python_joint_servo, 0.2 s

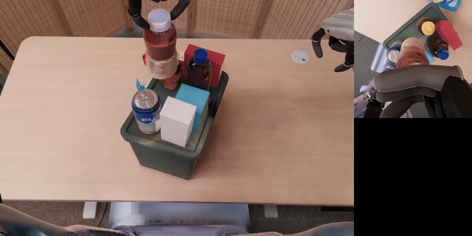R joints 82 -9 -18 -108 -117 20 63, 400 -326 410, -19 7 -98, 86 49 -13, 41, tips -28 92 114, -46 129 133, -46 75 91, -54 66 71, -70 67 55. L joints -131 -20 29 -92 141 40 -94, 375 38 533, -10 -6 -99, 50 -87 0, 40, tips -4 91 121, 12 128 140, 18 75 88, 38 80 89, 57 85 83. Camera -1 -4 860, 48 1 -87, 3 -100 0
right.servo_j([1.433, -0.152, -0.323, -1.889, -2.047, 0.355, 1.104])
right.gripper.move(0.041)
right.move_thumb(-0.028, 0.092, 0.114)
right.move_index(-0.046, 0.129, 0.133)
right.move_middle(-0.046, 0.075, 0.091)
right.move_ring(-0.054, 0.066, 0.071)
right.move_little(-0.070, 0.067, 0.055)
left.servo_j([-2.279, -0.343, 0.503, -1.600, 2.465, 0.701, -1.639])
left.gripper.move(0.040)
left.move_thumb(-0.004, 0.091, 0.121)
left.move_index(0.012, 0.128, 0.140)
left.move_middle(0.018, 0.075, 0.088)
left.move_ring(0.038, 0.080, 0.089)
left.move_little(0.057, 0.085, 0.083)

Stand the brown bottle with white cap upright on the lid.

right.gripper.move(0.044)
right.move_thumb(-0.027, 0.092, 0.114)
right.move_index(-0.046, 0.128, 0.133)
left.servo_j([-2.258, -0.343, 0.492, -1.624, 2.440, 0.680, -1.604])
left.gripper.move(0.000)
